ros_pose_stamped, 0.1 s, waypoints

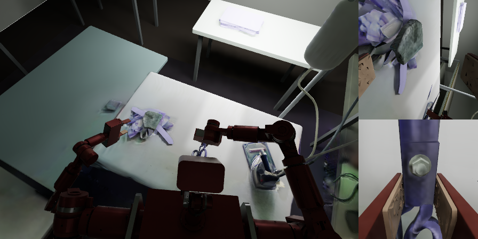R 447 -89 95, 8 0 -100, -19 -98 -2, 22. L 482 362 169, 70 -49 -52, 42 -30 85, 74. Camera -9 51 1142, 50 2 -87, 7 -100 2
right_pose: {position: {x: 0.4469, y: -0.0892, z: 0.0946}, orientation: {x: -0.994, y: 0.096, z: -0.042, w: 0.006}}
right_gripper: {position: 0.0223}
left_pose: {position: {x: 0.4821, y: 0.3621, z: 0.1690}, orientation: {x: 0.775, y: 0.401, z: 0.229, w: 0.432}}
left_gripper: {position: 0.0740}

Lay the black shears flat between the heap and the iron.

right_pose: {position: {x: 0.4724, y: -0.0625, z: 0.0567}, orientation: {x: -0.994, y: 0.106, z: -0.024, w: -0.008}}
right_gripper: {position: 0.0000}
left_pose: {position: {x: 0.4825, y: 0.3593, z: 0.1677}, orientation: {x: 0.779, y: 0.404, z: 0.222, w: 0.426}}
left_gripper: {position: 0.0738}
